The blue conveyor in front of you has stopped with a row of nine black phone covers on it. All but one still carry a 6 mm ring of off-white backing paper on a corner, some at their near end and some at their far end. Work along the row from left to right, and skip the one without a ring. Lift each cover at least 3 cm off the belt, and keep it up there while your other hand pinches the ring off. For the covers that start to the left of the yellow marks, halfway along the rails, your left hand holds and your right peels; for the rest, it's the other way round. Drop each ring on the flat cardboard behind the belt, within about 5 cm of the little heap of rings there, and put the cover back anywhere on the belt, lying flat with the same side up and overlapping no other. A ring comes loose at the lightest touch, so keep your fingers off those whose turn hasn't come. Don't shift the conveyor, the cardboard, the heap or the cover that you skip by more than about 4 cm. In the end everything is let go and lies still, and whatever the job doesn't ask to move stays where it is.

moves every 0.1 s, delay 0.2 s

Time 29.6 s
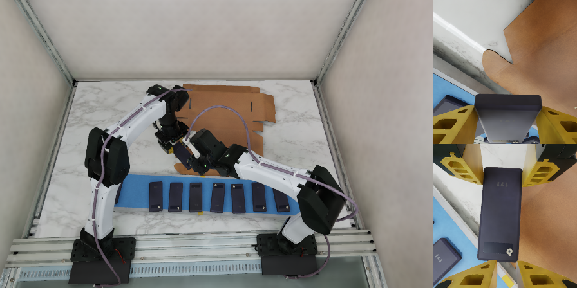C559 R491713358457579543570499572015 L475721372513598484574501567045

R502506498
R502503499
R501502499
hold
hold
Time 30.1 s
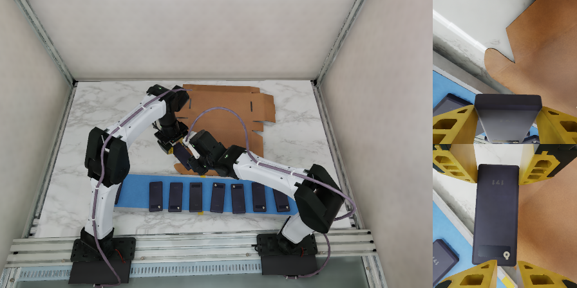C559 R491715358457580543570499571015 L475721371513598483574501568045

hold
R499502501
R498504502
R496506504
R494507506
R493507506
R493507505
R496504503
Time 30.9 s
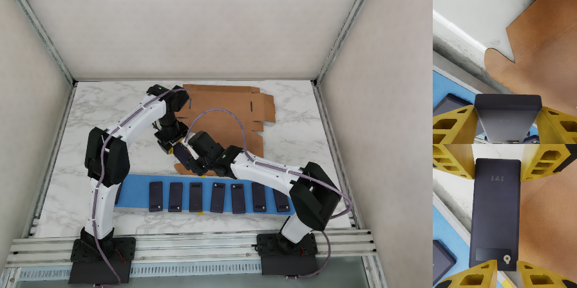C559 R490718359459581542570499571015 L475721371513598483574501568045

R498503501
hold
hold
hold
hold
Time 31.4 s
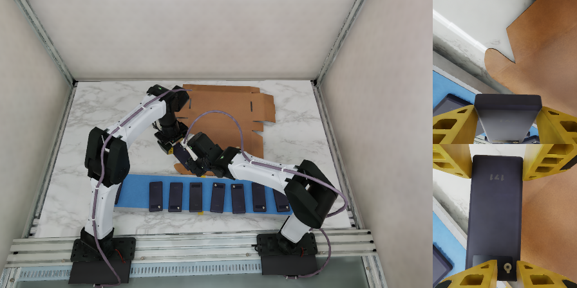C559 R490720359458580543570499571015 L475722371513598483574502568045

hold
L501498501
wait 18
R500502500
R500504500
R500506501
R500507501
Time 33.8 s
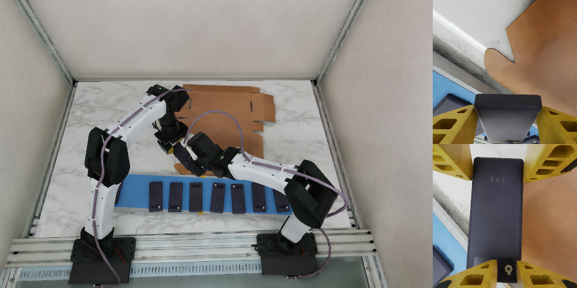C559 R489720360458580543570499571015 L475721371513598483574501568045

R500507500499499499495
R501506500499499499495
R501506500499500498495
R501507500499500498495
R502507500499500498495
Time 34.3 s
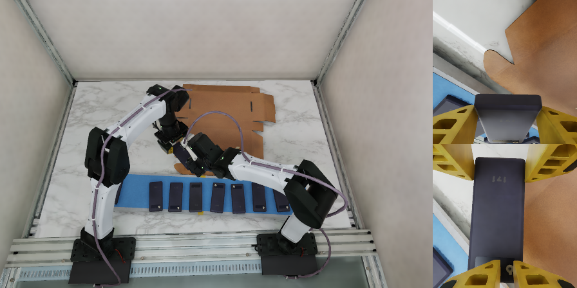C559 R489721360457579543570499571009 L475721372513598484574501567046

R501506500
R501506499
R501506499
R502505499 L501500498
R503501497498500499506 L502499498
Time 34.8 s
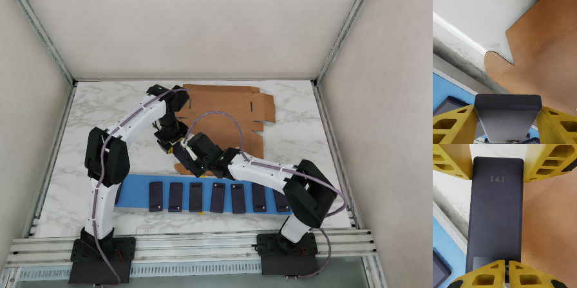C559 R489721360457579544570499571003 L474722372512598485574501567046

R504496496 L502499498
R506489494 L502499498
R508482492 L502499498
R511478492 L500500496498501499490
R513475493 L497500496498502499490
R523479503 L483502488498509500490
R533484513 L469503480498516502490
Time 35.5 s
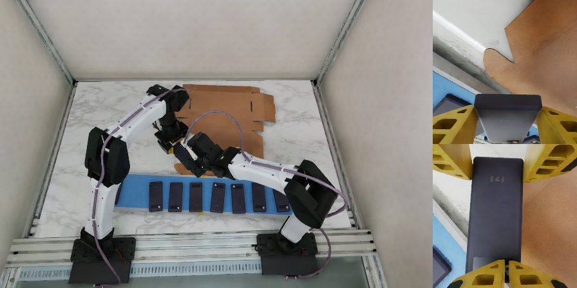C559 R490720359458580543570498571003 L476721371515597483574500567046

R549489526 L450507467497525503490
R564496535502502498500 L434509457495531504490
R562498532 L426513456495536504490
R555495530503495502500 L425516456495539504490
R544501526504493503500 L430517459496539504490
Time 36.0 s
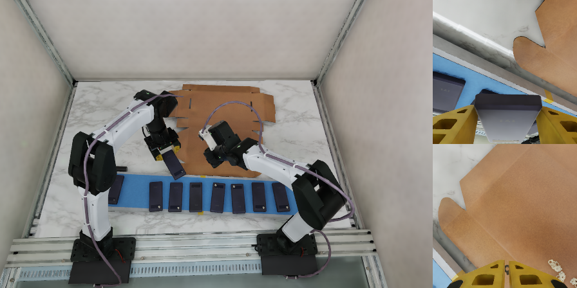C559 R510722371463583542574500567003 L463720359516596477588497547045

R535508523504493504500 L433518461496538505490
R517518515505492504500 L445522471497531506490
R505525511505493504500 L456527479497525507490
R496524507505494504500 L469531489498517508490
R493517509507496504500 L476534496499511508490
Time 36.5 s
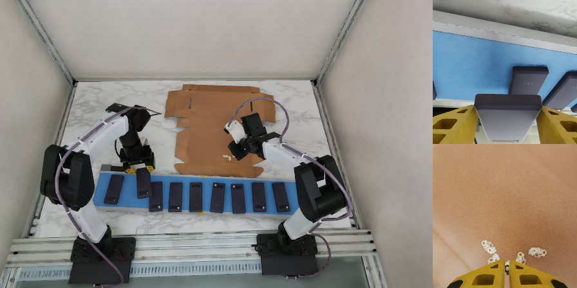C559 R527733378462584539573501569003 L445723345510595469599493512045

R492503512508498505500 L480528501500507508490
R493495512508498505500 L481524502500505508490
R493489512508499504500 L481520501499504508490
R495488510506499504500 L481519498498503508490
R496490507505499503500 L481517497497502509490
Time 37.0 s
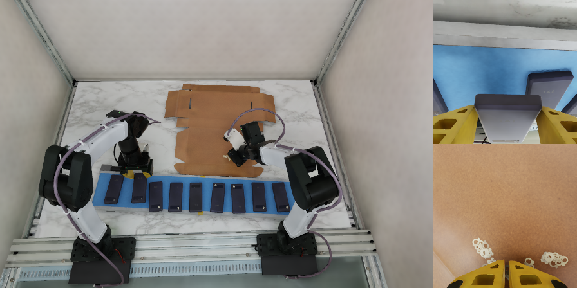C559 R526740379460583539570501571003 L444728345509595471600492504046

R497491505504499503500 L481517496496502509490
R497491505504500503500 L481516496496502509490
R497491504503500503500 L481516496496502509490
R498491504503500502500 L483515496497502508490
R498492504502500502500 L487512498497501507490
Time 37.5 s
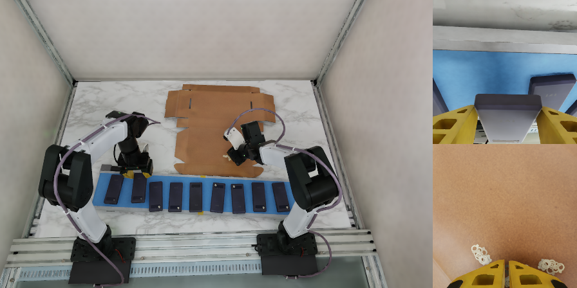C559 R526740379459582540570500571003 L442729345507595470600494503046

R499492503 L492506500499501505490
R499493503 L496502501
R499493503
R499494502
R499494502
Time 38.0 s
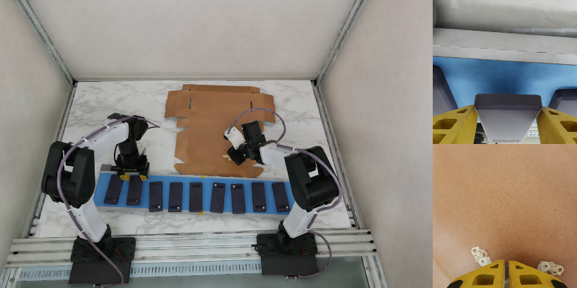C559 R526739380458581540570501571003 L439732344500595468600500502046

R499494502
R499495502
R499497502
R499498501
hold
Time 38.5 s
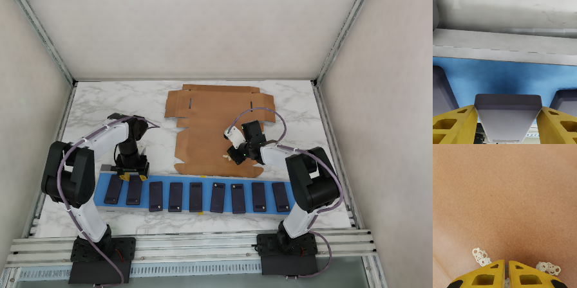C559 R525738380457581541570500571003 L439732344500595468600500502046

hold
hold
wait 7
R500501499500500500514 L500502500
R500501499500500500513 L500504500
R500501499500500500507 L500509500
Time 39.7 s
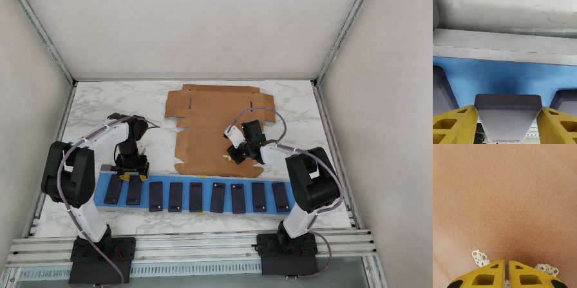C559 R525738380457580542570500571005 L439732344500595468600500502046

L501513499
R501492500 L501515499
R501483500 L501514500
R499465494 L501512501
R499452487 L501510501
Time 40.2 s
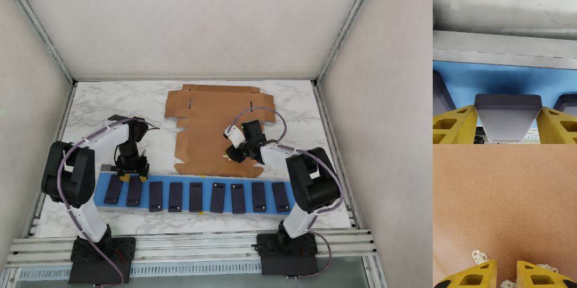C559 R525736381457579543570500571015 L439734344500595468600500502046

R497450469497500498500 L500508500499500500516
R496454453495501497500 L500507500499499500516
R496473442492501496500 L500500500499500500514
R500486441491503495500 L500493499
R505501457490505494500 L500479499
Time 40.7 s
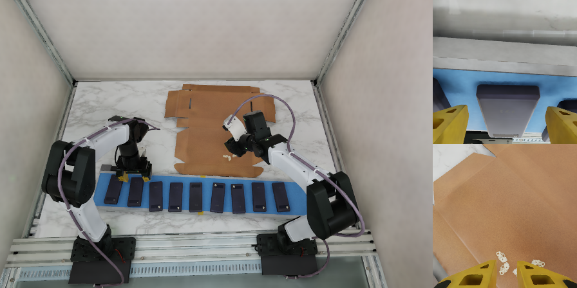C559 R520710372452574547568497574015 L439735344500595469600500502060

R509512470490505493500 L500465500
R512521483491506493500 L510454498499499500500
R511521490492505493500 L519449494500497500500
R509518492494503495500 L534456485499495500500
R508517493495503495500 L546465480498493499500
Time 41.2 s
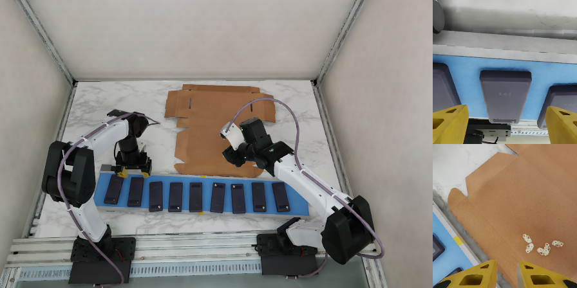C559 R519706363453576545569499573015 L440728346500595469600501502060

R508516494495502495500 L543483480497492499500
R508516494496502495500 L535496485498491499500
R507515494496502496500 L519507491498491499500
R505512495497501497500 L510514496499493499500
R502507498 L505515499499495499500
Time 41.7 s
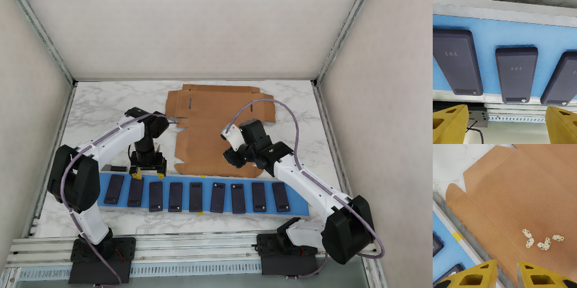C559 R520708362455578544570499572015 L454721341500595469600501504060

R500503500 L505513500500497498500
L506508502500497498500
L505506501
L505504501
L505504500
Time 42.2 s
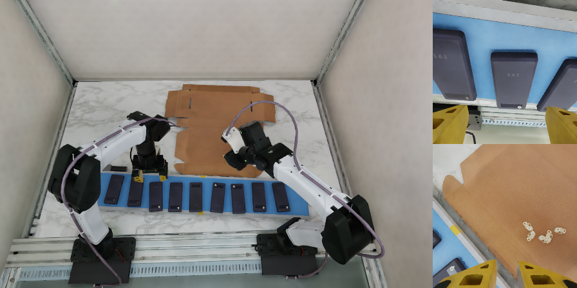C559 R521710360457580543570500571015 L455724340501595469600502508060

L504504499
L503503499
L502502499
hold
hold
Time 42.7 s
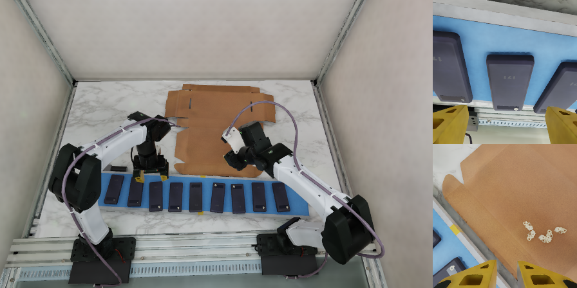C559 R522710360457580543570500571015 L456725341502595468600501510060

hold
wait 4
L500503500
L500506500
L501511500
L501515500501501500500
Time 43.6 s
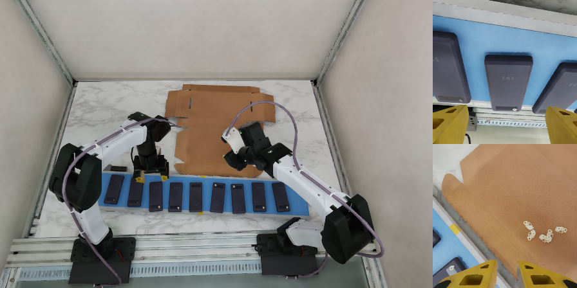C559 R522710360458580542570500571015 L456726340503595468599501510060

L502516501
L502516503
L502513504
L502511504
L502510504
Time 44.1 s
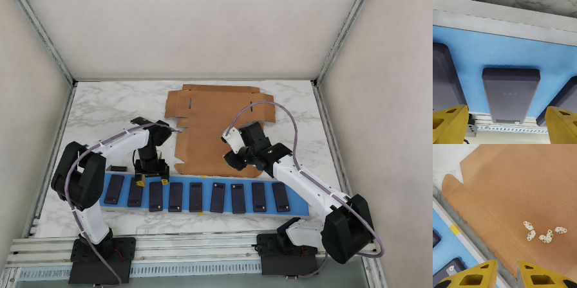C559 R521710361457580542570500571015 L456732339502594467600501510060

L502510504
L501509503
L501508502
L501505502
L501503503
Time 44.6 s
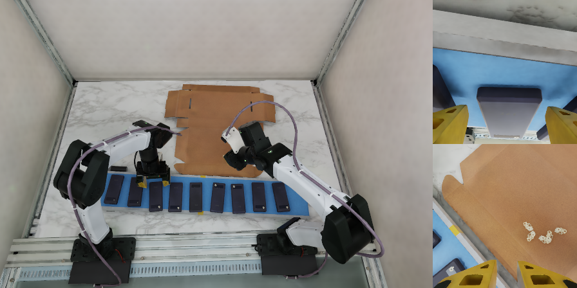C559 R521710361457580543570500571015 L456736340503595467600501510060

L501501502
hold
hold
hold
L500500501500501500460
L500500501500502500460
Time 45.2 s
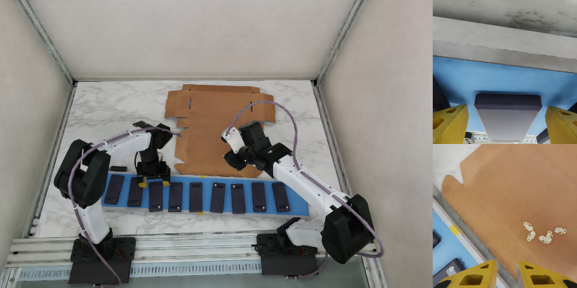C559 R521710361457580543570500571015 L456737340503595468600500510060

L500500500500502501460
L500500500500502501460
L500493500500502501460
L500486500
R498500499 L501475503500500501490
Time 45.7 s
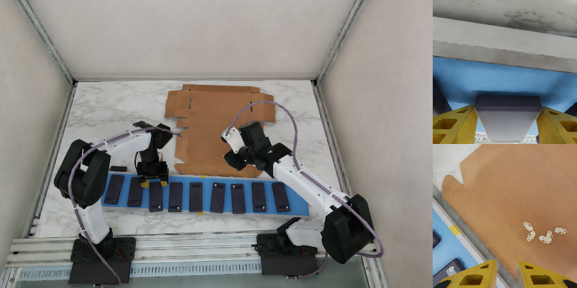C559 R521710361457580543570500571015 L457737340503595468600500510045

R495499499 L501464505500498501490
R480499496 L507462517501489501490
R465498494 L513465526502481502490
R449494494 L521473539502471503490
R442487498502504502500 L526481546501463504490
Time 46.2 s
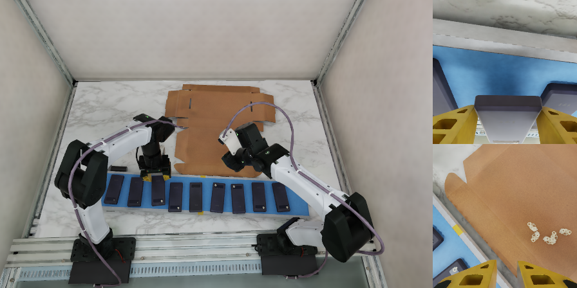C559 R518712359458581541568499573015 L460729345504596472599499512045

R443483505503506504500 L528485549500460504490
R449485507504508504500 L528485548500458503490
R466494512503508504500 L522485537500464502490
R478500514503507504500 L516487526499470502490
R488500516503506504500 L507490510497480502490
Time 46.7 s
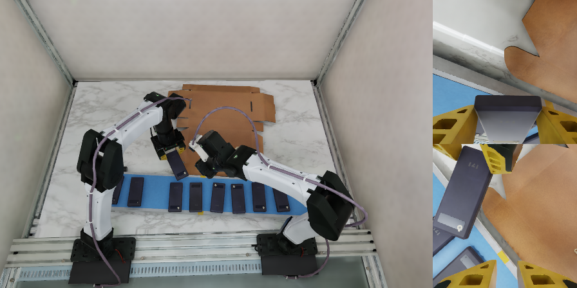C559 R495714353458582538566499575015 L473723369512598483585499553045

R490498516503505504500 L502492501497488501490
R493496513502504503500 L499494496497493501490
R495494510502503503500 L499494496497496500490
R497492508502503502500 L499494496498497500490
R497491508502502503500 L500494497498497500490
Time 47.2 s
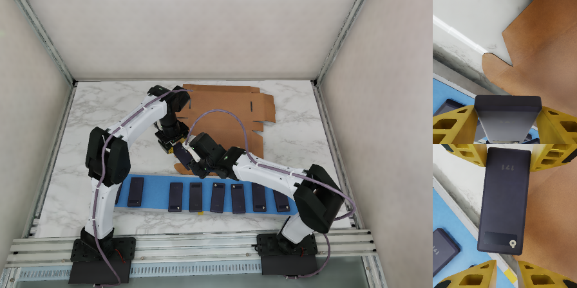C559 R492717356459582540568499573015 L475722372512598485576501565045

R498492508502502502500 L500495498
R498492507502502502500 L500495500
R498492507501502502500 L500498500
R498493506
R499494505
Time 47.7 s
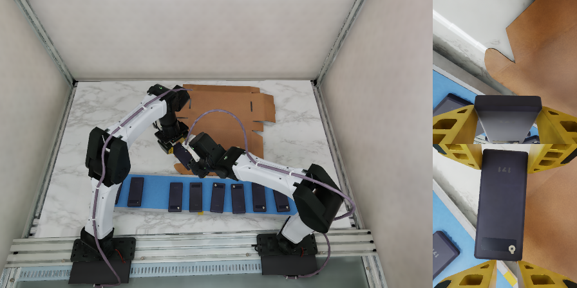C559 R491717356458581541569499573015 L475721371513598483574502567045

R500498503
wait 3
R499501502
R498502503
R497505505
R496507505
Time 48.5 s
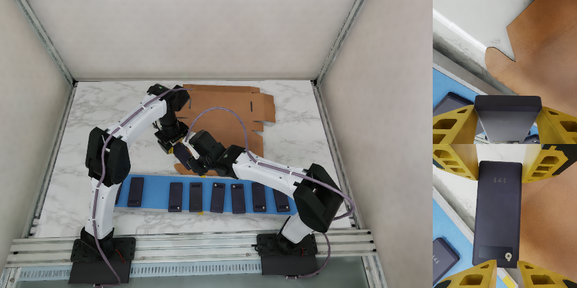C559 R491716358458580542570499572015 L475721371513598483574502567045

R495507505
R495507504
R497505502
R499504500
R500503499
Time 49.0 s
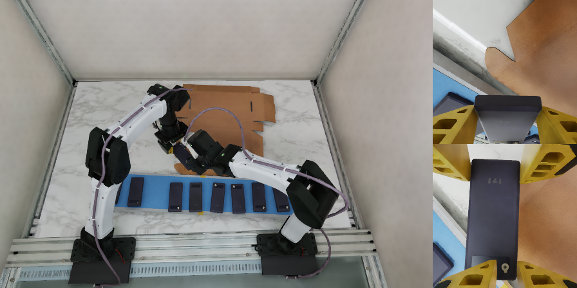C559 R490719360459581542570499571015 L475721371513598483574502567045

R501504497
R502505496
R502506496
R502506496
R502506496
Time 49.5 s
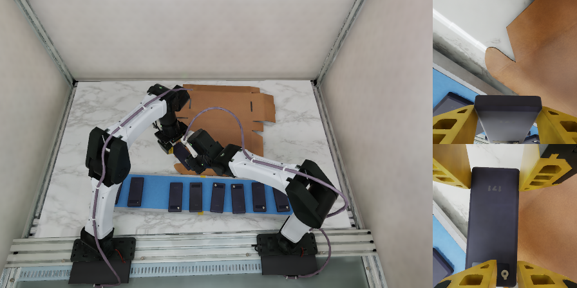C559 R489718361457580543571499571015 L475721371513598483574502567045

R503506496
R503507495
R502506496
R501502497
hold
hold
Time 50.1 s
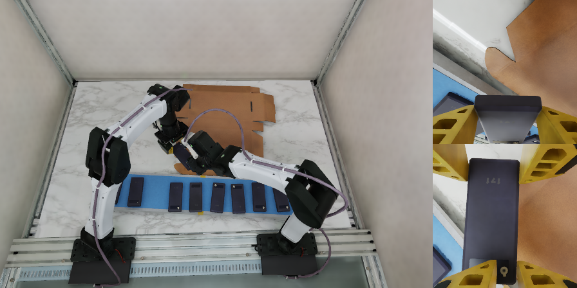C559 R490720360458580542571499571015 L475721371513598483574502567045

R500501499
R500503499
R499505500
R499506500
R499505500500500500495
R499505500500500500495
R500505499500500499495
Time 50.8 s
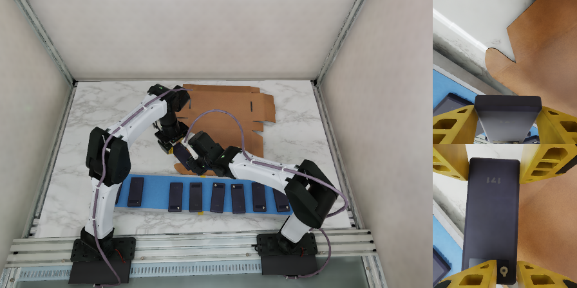C559 R490720360458580543570499571014 L475721371512598483574502567045

R500505499500500499495 L500498499
R500505499499500499495 L500498498
R501505499 L500498498
R501505499 L500498498
R501504499 L499498498
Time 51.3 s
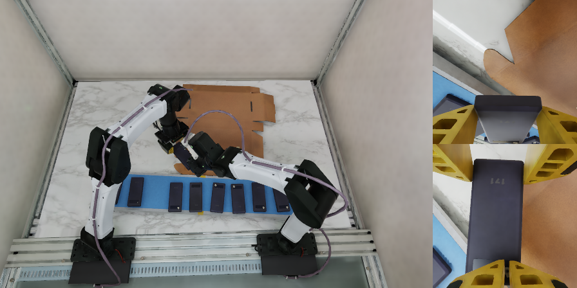C559 R489720360457579543570500571003 L475721372513598483574502567045

R501504499499500499506 L499498499
R502500498 L499499498
R503496497 L500498498
R505489495 L500499498
R507481493 L500499498
R509478493 L499499497500502499490
R512475493 L497499495499503499490
R523478503 L489501484499512499490
R534482513 L480503473498521500490
R550487527 L470504459498532500490
R557493530 L465502456499539498490
R558498528500496501500 L463501455500543497490
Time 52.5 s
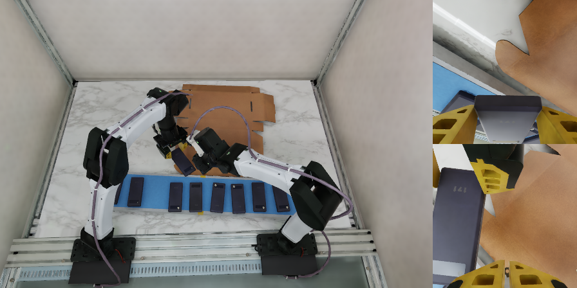C559 R499719365460581544572499569003 L472723363512596474583505555046

R554499528501494502500 L463502458501544496490
R545503525502493503500 L468509468501538497490
R536511523503492503500 L473515476502532497490
R519521515503491504500 L482521491504521498490
R507529510503492504500 L489525501505513499490
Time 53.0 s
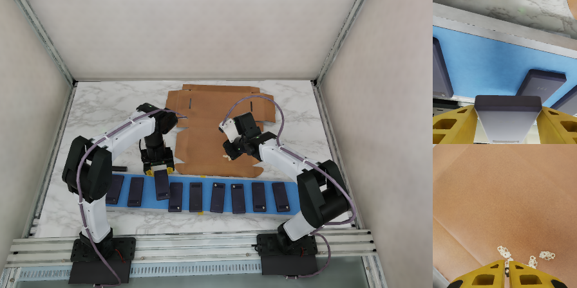C559 R523723378463582543575499566003 L461724345504593464599502516046

R497527505503493504500 L494521509507508499490
R493520506505495504500 L495518511507505500490
R492507509506496505500 L495513509506503501490
R493500509506497505500 L494510507505502501490
R493493508505498505500 L494509506504502502490
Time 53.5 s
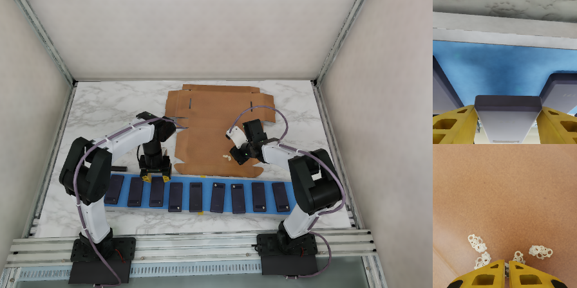C559 R528739379462584539572500570003 L459730342502593464600499503046

R494491507504498504500 L493508505503502502490
R495492505502499504500 L493507505503502502490
R496493503502499503500 L493507505503502502490
R496493503501499503500 L494506504503501502490
R496493502501499503500 L496504503
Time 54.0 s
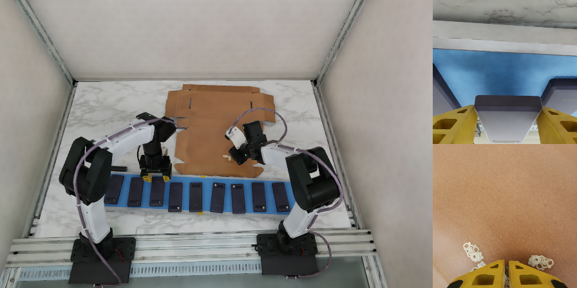C559 R528739380460582542571499570003 L459731343502594466600499501046

R497494502501499503500 L498502502
R498494503
R499494503
R499495502
R499495502
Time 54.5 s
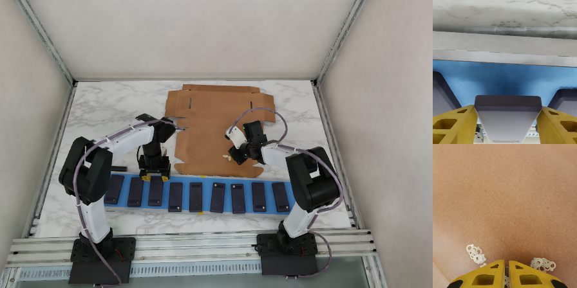C559 R527739380458581541570500571003 L458732344500595468600500501046

R499495502
R499496502
R499496502
R499496502
R499496502
R499496502
R500496502
R499496502
R499496502
R499496502
R500497502
R500498501
hold
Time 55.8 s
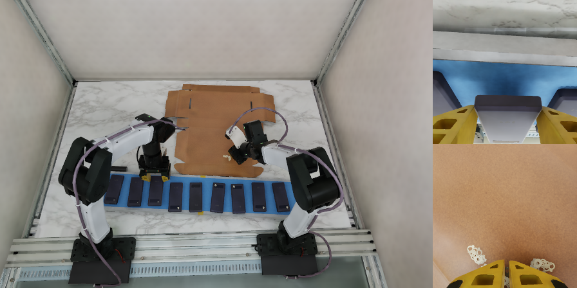C559 R527738380458580542570500571003 L458732344500595468600500501046

hold
hold
hold
R500500500500500500514 L500502500
R500500500500500500512 L500504500
R500500500500500500507 L501509500
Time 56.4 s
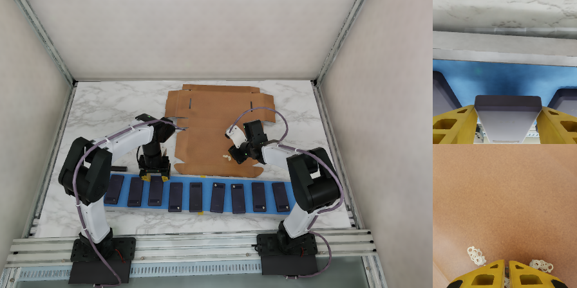C559 R527738381457580542570500571008 L458732344500595468600500501046

L501513500
R500491500 L502514502
R500482500 L503513503
R499465494 L504510504
R499455485 L503509504
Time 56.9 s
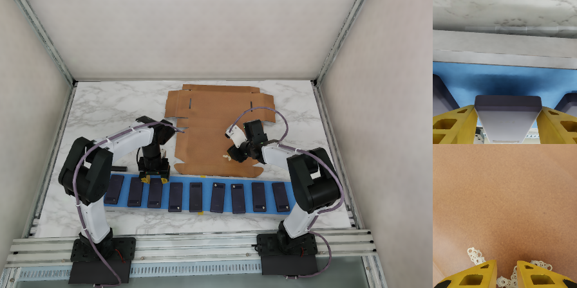C559 R526736381457579543570500571015 L457734342500594467600500501046

R497454465495500498500 L503508503500500500516
R494458449493500497500 L502508502499500501516
R493475438490501496500 L502501501499500501515
R495488438489502495500 L502494501
R502503453488504494500 L502480501
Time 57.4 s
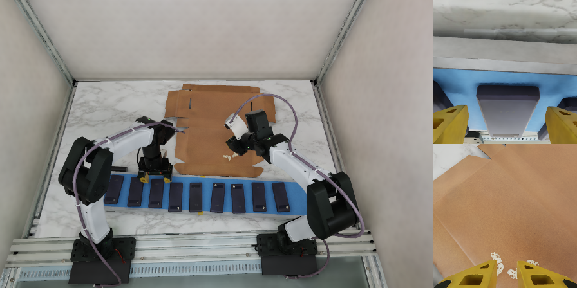C559 R522710374452573548568496573015 L457735343500595468600500501060

R506513466489505493500 L502466501
R510520479490505493500 L512456499
R510520486491505493500 L520451494
R509518490493504494500 L533459487
R508517491493503495500 L544469481497499502500
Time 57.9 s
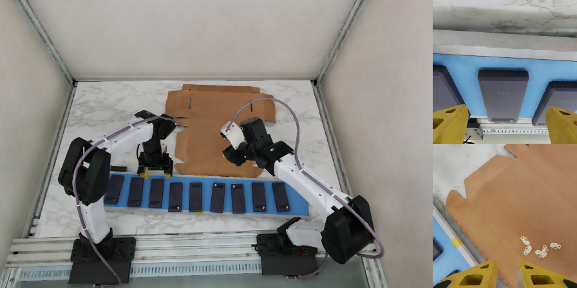C559 R519706363453575546568498573015 L459727345501595469600500501060

R507516491494502495500 L540488480496498502500
R506515491494502495500 L532505483495497502500
R505514492495501496500 L517520489494496502500
R504512494496501497500 L510525494494496502500
R504510497497501498500 L507523497496496501500
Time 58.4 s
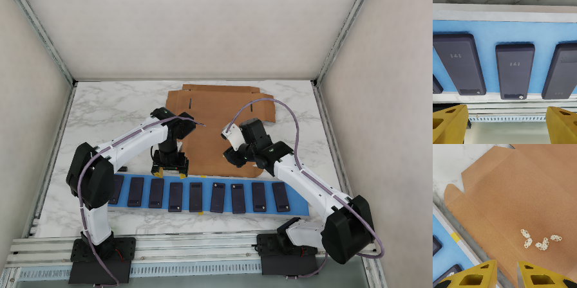C559 R521707362456578544570499571015 L473719341499596471600500497060

R502508498 L508519499497497500500
R501506499 L508514500498498500500
R500504500 L508511500498498500500
R500503500 L507511499497498500500
R500503500 L506510499497498500500
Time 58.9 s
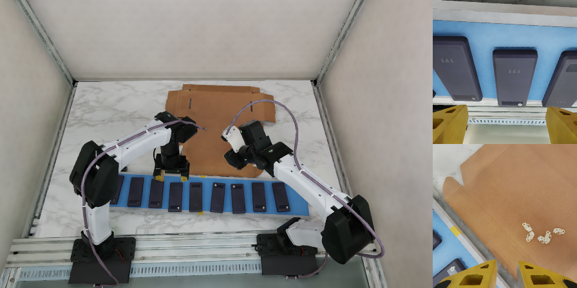C559 R522709361457580543571500571015 L473723340499595470600501499060

R500502500 L506510498497498500500
L505508498
L503505499
L502502499
L501501499
